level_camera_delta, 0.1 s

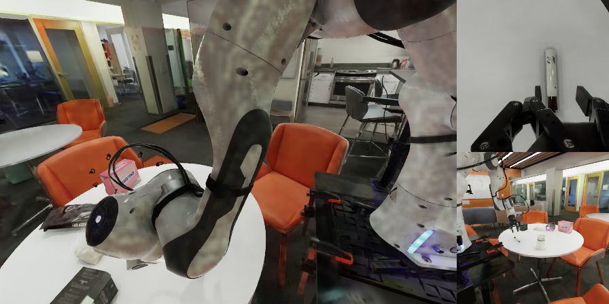R -102 502 329, 27 87 42, 85 0 -53, 50. Camera 587, -2 48 88, 100 4 0

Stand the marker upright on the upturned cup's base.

R507520511500500500501
